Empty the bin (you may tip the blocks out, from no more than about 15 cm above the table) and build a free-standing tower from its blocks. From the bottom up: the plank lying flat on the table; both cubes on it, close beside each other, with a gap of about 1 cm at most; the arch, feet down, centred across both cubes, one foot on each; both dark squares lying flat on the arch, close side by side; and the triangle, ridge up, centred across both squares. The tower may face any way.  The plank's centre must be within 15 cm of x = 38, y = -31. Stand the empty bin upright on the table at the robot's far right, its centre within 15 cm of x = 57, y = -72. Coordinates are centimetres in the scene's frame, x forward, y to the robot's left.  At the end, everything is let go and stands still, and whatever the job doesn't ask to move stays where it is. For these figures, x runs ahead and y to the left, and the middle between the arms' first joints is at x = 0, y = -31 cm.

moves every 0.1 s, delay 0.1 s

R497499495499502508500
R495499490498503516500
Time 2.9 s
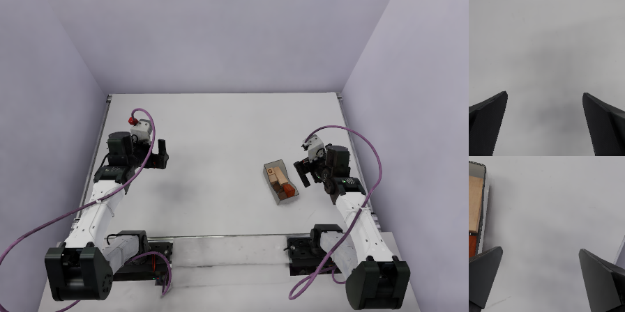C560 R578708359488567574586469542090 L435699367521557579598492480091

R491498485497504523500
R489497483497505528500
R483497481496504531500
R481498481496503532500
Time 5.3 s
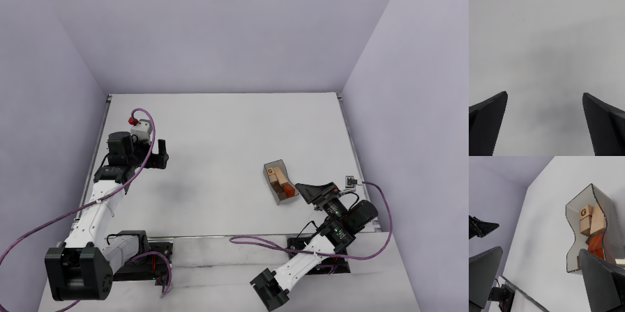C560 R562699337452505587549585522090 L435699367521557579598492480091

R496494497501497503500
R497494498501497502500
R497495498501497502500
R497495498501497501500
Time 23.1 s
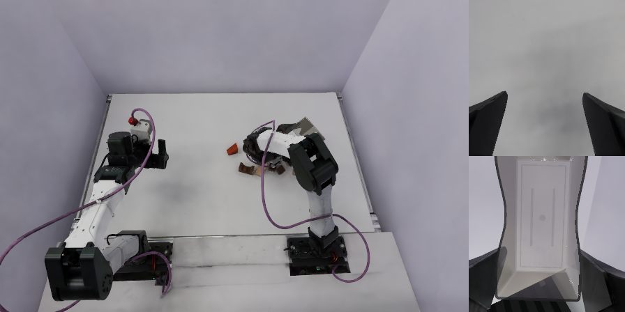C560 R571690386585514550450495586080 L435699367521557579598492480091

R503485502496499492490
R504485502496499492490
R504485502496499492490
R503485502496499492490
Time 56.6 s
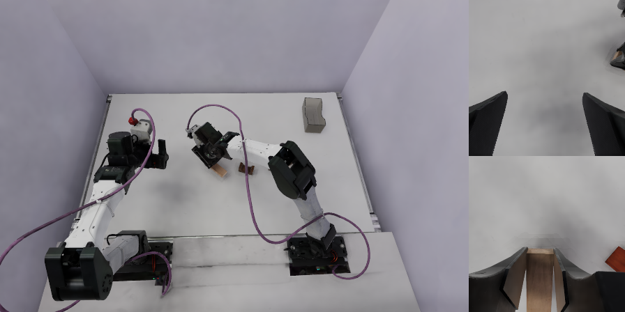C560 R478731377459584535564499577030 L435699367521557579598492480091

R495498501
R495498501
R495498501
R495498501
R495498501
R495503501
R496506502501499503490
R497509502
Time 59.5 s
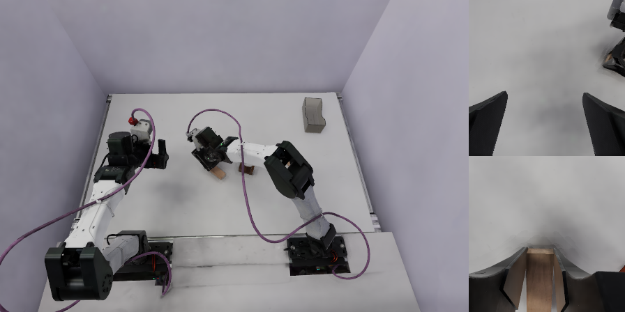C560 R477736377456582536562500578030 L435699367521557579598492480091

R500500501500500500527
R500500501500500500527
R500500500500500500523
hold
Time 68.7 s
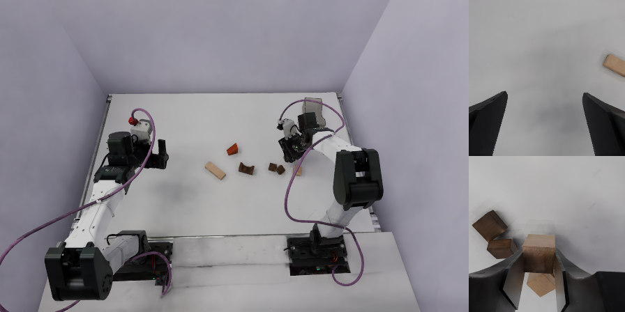C560 R559727382469588536578503562030 L435699367521557579598492480091

R454470496502499499490
R470477499
R469476504504502500490
R465476506505502500490
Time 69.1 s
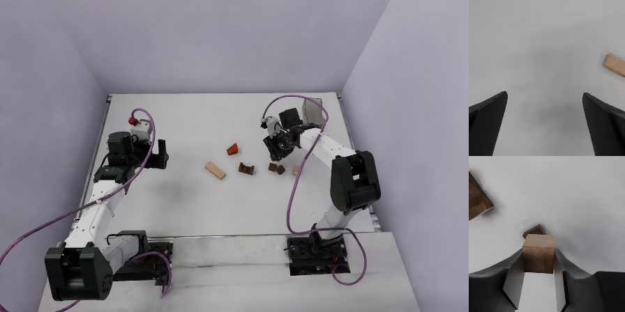C560 R545722379467589532574503567030 L435699367521557579598492480091

R456476506505500500490
R463479507505501501490
R463483506504501501490
R464486505503501500490
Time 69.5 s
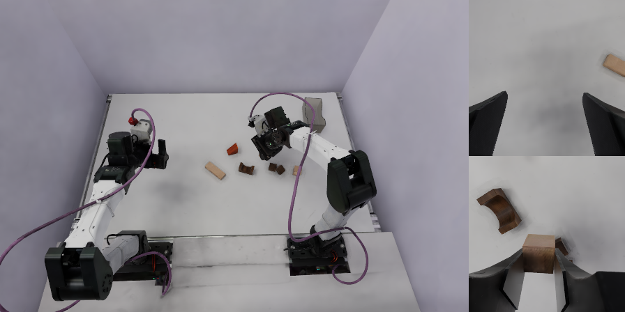C560 R533718377466588532572502570030 L435699367521557579598492480091

R456484506504501500490
R461484506504500501490
R461484504504500501490
R461485505504501501490
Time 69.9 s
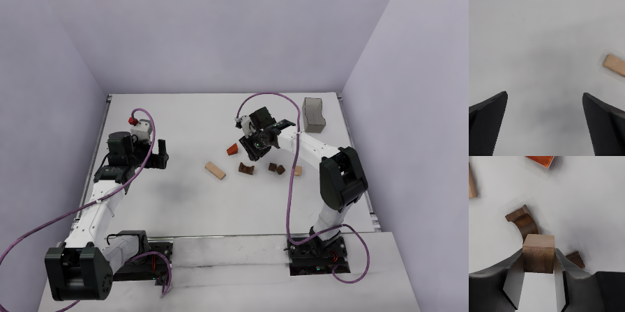C560 R522717376465589531569502572030 L435699367521557579598492480091

R455485506504501501490
R461486505504501501490
R460487502504500501490
R460488503504501501490
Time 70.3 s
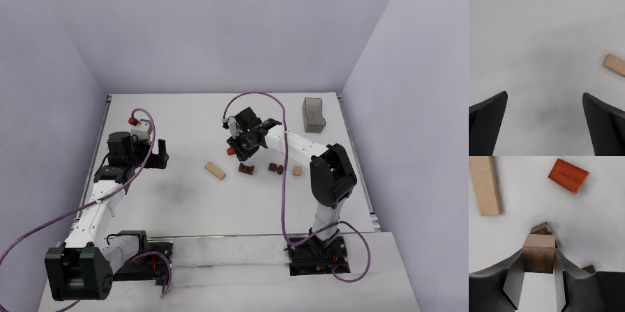C560 R511717375464589529567502574030 L435699367521557579598492480091

R453488504504500501490
R461488505504501502490
R460491502504500502490
R460492502504500501490
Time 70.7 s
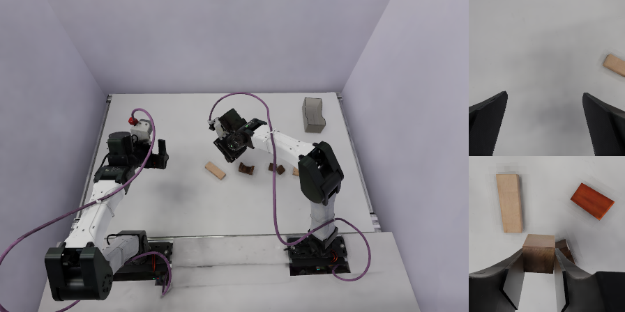C560 R500717373464589528565502576030 L435699367521557579598492480091

R456492504505500502490
R460492504505500502490
R469497502504501502490
R477499504504501502490
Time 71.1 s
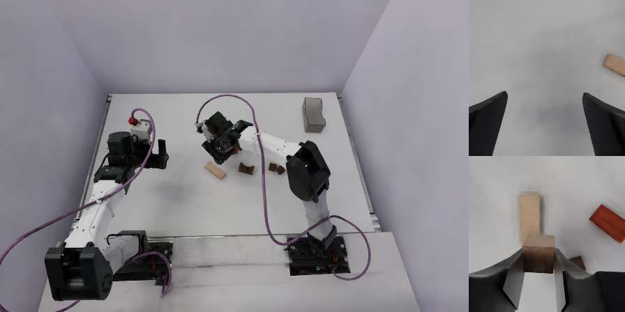C560 R489719372463589527562502578030 L435699367521557579598492480091

R481501507504502502490
R482500508505502503490
R480497509506501504490
R478494510507501505490
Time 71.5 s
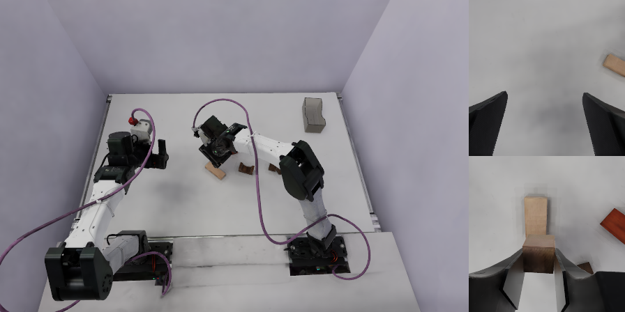C560 R488724371465591525562502578030 L435699367521557579598492480091

R478493510507501505490
R480495510507501504490
R480495510506501504490
R481493510506501504490
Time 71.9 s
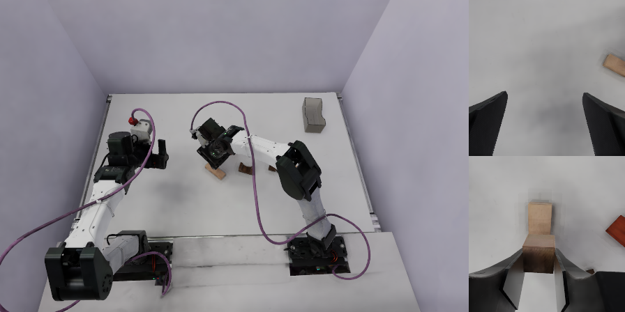C560 R486726370465590525561502579030 L435699367521557579598492480091

R482490510506502505490
R483486511507502505490
R483484511507502506490
R484484510507502505490
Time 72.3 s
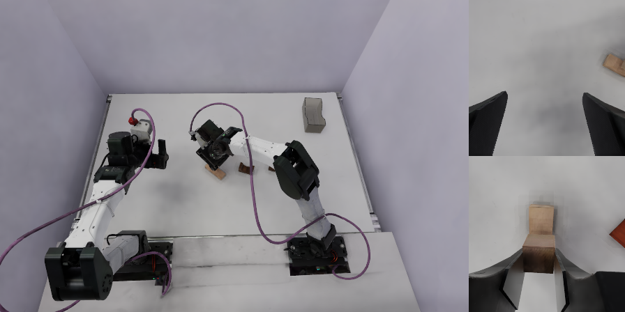C560 R485728370465591524561502579030 L435699367521557579598492480091

R484484510507502505490
R485485510507501505490
R485484510507501505490
R485485510506501505490
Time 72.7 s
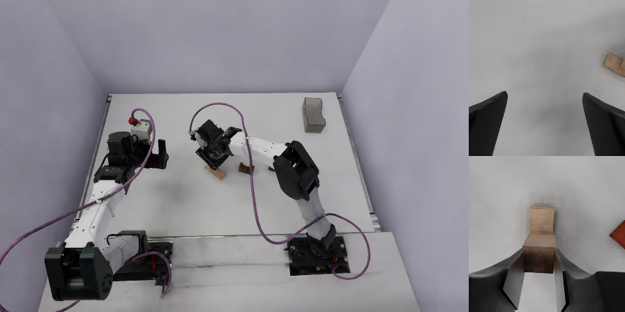C560 R485728371465590525561502579030 L435699367521557579598492480091

R486485509506501504490
R486485509506501504490
R486485509506501504490
R486485509506501504490
R486485509506501504490
R487486508505501504490
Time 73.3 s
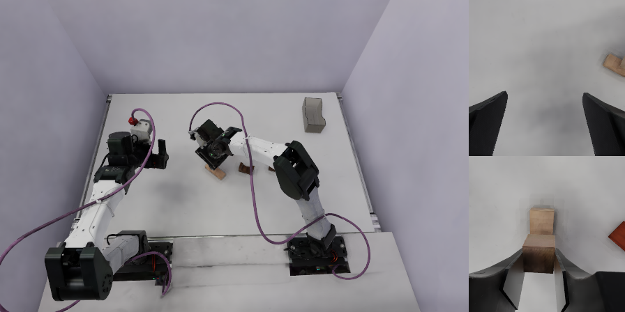C560 R484727371464590526561502579030 L435699367521557579598492480091

R491491507504502503490
R496496504502502502490
R499499503
R499499502
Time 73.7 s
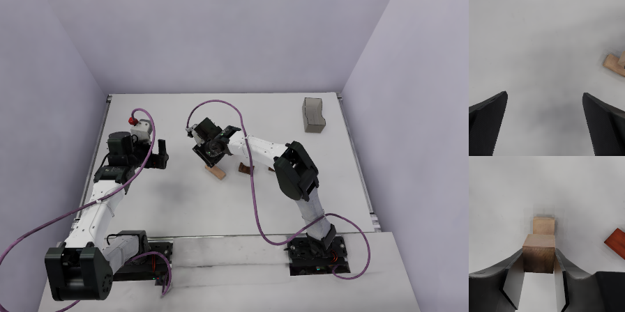C560 R481725372462588529562501579030 L435699367521557579598492480091

R499499502
R499499502
R499499502
R499499502
R499499502
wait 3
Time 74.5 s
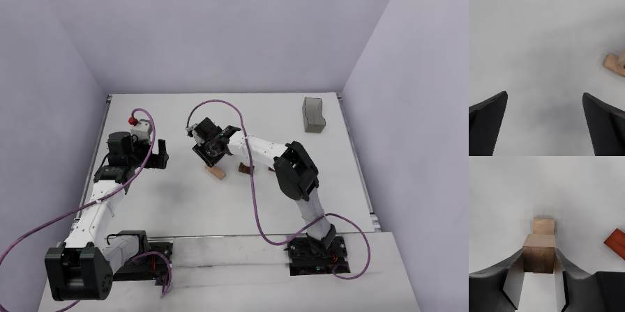C560 R481724373462588530562501578030 L435699367521557579598492480091

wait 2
R502506499
R503511498499500499490
R504511498
R507516496
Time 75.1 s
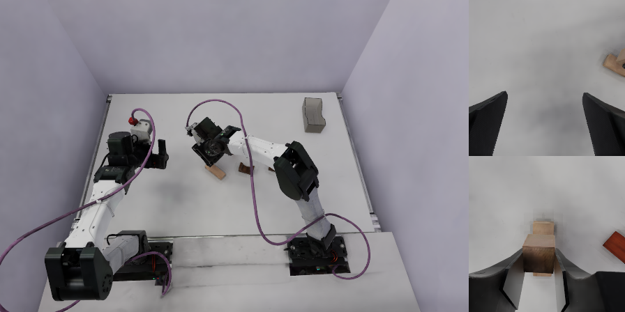C560 R480724374461587531562501578030 L435699367521557579598492480091

R508520495497501498490
R509523493497501497490
R509520493496501497490
R508520494497500497490
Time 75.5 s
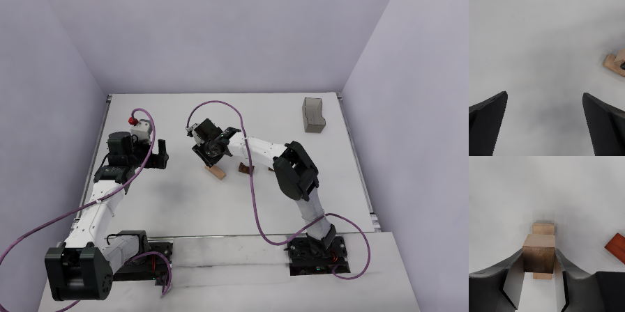C560 R480726373460586531563501578030 L435699367521557579598492480091

R508520495497500497490
R508522493497500497490
R508522493497500497490
R508520493497500497490
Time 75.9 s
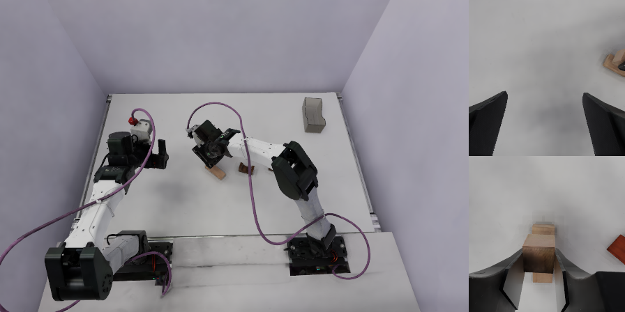C560 R480728373461587531563501578030 L435699367521557579598492480091

R508516494497500497490
R507514494498500498490
R508513494497500497490
R508513493497500497490
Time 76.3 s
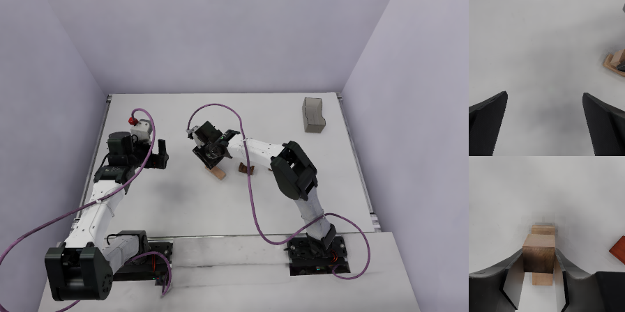C560 R480729373461586531563501578030 L435699367521557579598492480091

R508512494497500497490
R508512493497500497490
R508512494497500497490
R508512494497500497490
R508512494497500497490
R508512494497499497490
R508512493497499497490
R508512493497499497490
R507511493498499497490
R506510494498499498490
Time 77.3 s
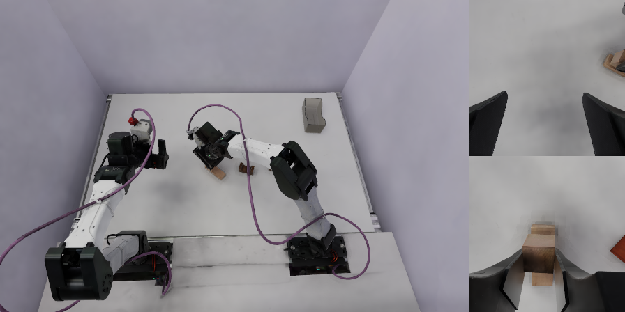C560 R480730373461587531563501578030 L435699367521557579598492480091

R506509494498499498490
R506509495
R506508496
R505508495
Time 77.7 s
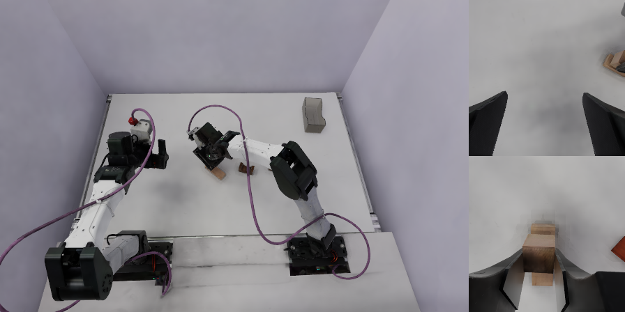C560 R481730373461587530563501577030 L435699367521557579598492480091

R505507495
R505507495
R506507495
R506507495
R505507495
R505507495
R505508495
R505509495
R505509495
R506509495
R506509495
R506509495498500498490
R505508495
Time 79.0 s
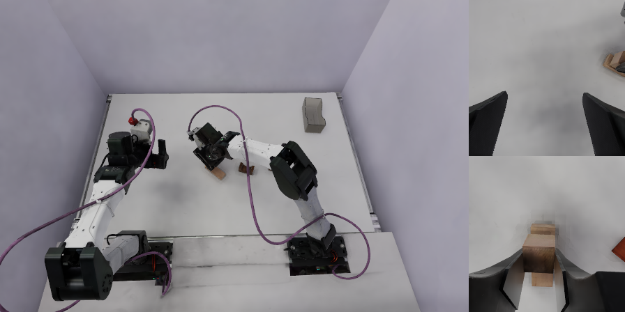C560 R481731373461587530563501577030 L435699367521557579598492480091

R505508496
R505508496
R506508496
R505508496
R505508496
R505508495
R505508496
R505508496
R506508496
R505508496
R505508496
R505508496
R505508496
R505508496
R505508496
R504506496
R502503498
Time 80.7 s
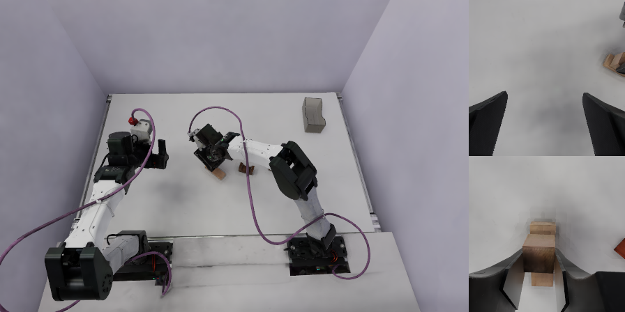C560 R482732372462588530563501577030 L435699367521557579598492480091

hold
hold
hold
R500500499500499500527
R500500499500499500527
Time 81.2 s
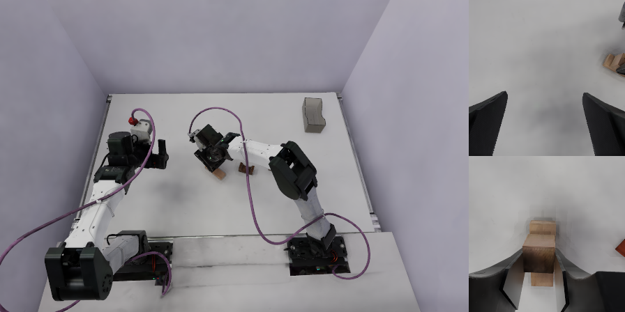C560 R482733372463588529563501577031 L435699367521557579598492480091

R500500499500499500523
hold
hold
hold
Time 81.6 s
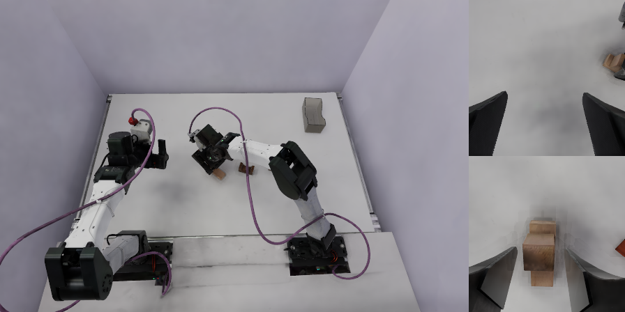C560 R482733372463588529563501577056 L435699367521557579598492480091

hold
R500480500
R500461500
R501439500
R501417502
R501428501
R520443497501497501500
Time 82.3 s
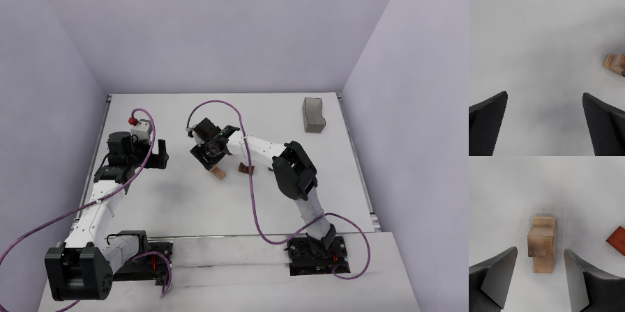C560 R481723373463588529563501577056 L435699367521557579598492480091

R537462494500495500500
R550472494499493499500
R543478497500494499500
R540480498501493501500
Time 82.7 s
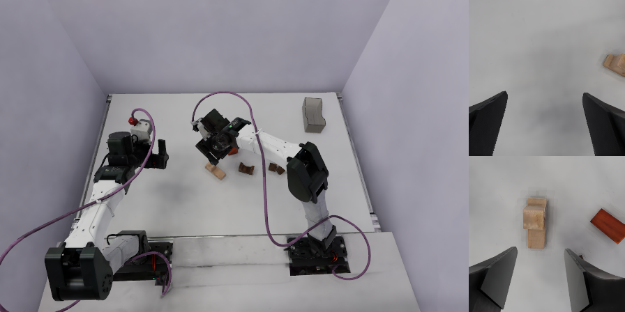C560 R489714372463589528561501579056 L435699367521557579598492480091

R539483496501492502500
R545486494500491502500
R535483500502493503500
R533481502503492504500
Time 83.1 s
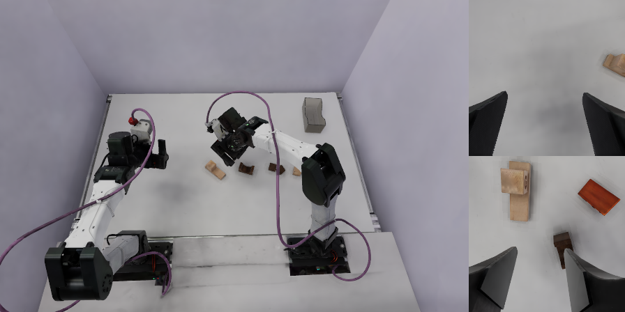C560 R503713371463590524557502582056 L435699367521557579598492480091

R533484500503491504500
R541488497502490503500
R533487499503492503500
R533487499503491504500
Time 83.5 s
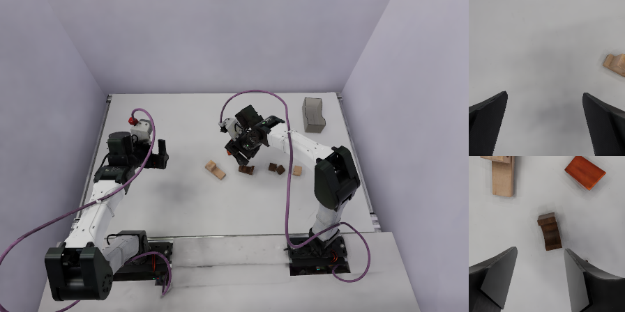C560 R515712371462590522553502585056 L435699367521557579598492480091

R533489497503490504500
R541492496502490504500
R533490498502492503500
R532490497502491503500
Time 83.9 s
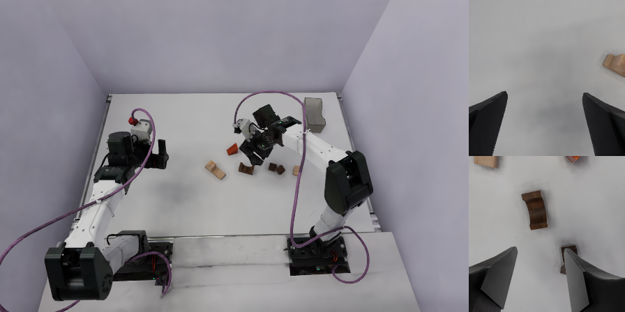C560 R527712371459589521548501588056 L435699367521557579598492480091

R533493494501489503500
R542497491500489502500
R535496491499491502500
R533496490500490502500
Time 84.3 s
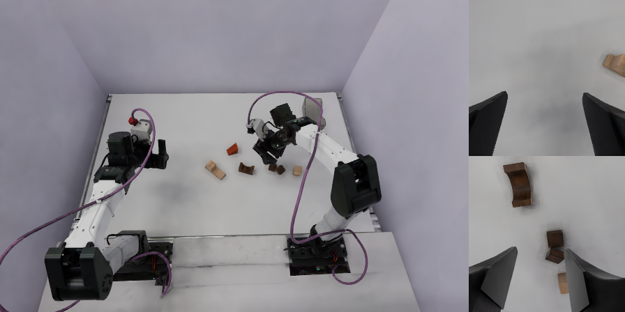C560 R538713373458588520543500590056 L435699367521557579598492480091

R533498489499489503500
R541501488499489503500
R533499489499491503500
R531500488499490503500
